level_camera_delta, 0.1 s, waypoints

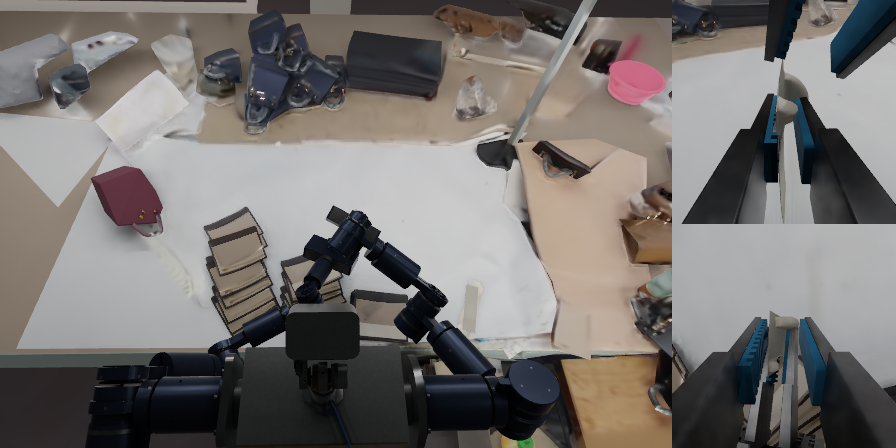R 66 1123 720, -4 87 48, 88 26 -39, 20. L 55 1165 725, 38 34 86, 91 1 -41, 8. Camera 1350, 2 84 55, 100 -2 0

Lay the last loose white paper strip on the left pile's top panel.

R528490493500499499499 L500501499499500500492
